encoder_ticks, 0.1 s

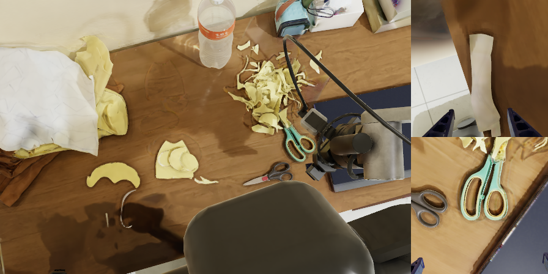R joints -33 -94 70 -139 -44 49 -45, 202 -293 137, 20 11 -97, 48 -88 0, 100. L joints 40 9 9 -135 -1 77 30, 97 415 74, 15 40 -91, 94 -35 0, 47. Camera 141 19 1183, 17 -6 -98, -33 -94 0
1667,975,2843,463,1552,2603,1532,100,2500,2145,2155,516,2038,2928,2390,47

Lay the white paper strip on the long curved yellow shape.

1685,922,2844,460,1541,2570,1543,103,2505,2176,2138,516,2043,2929,2355,46
